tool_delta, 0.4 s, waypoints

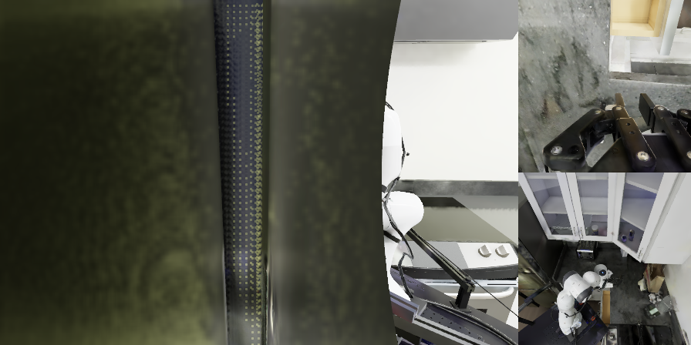R -21 677 1139, -21 96 15, -4 15 -99, 26. Camera 785, 0 34 94, 100 0 0

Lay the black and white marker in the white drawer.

R419452542485459508501
